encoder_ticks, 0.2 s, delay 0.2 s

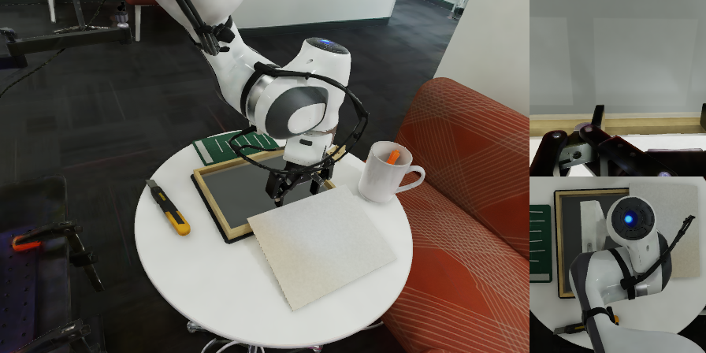R joints -12 44 13 -103 -17 147 98, 648 19 26, 1 1 -100, 100 5 1, 88. Camera 326 -390 551, 37 64 -67, 90 -43 9
1916,2550,2201,875,1854,3717,3165,88

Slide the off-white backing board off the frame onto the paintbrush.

1903,2541,2200,864,1852,3709,3149,88
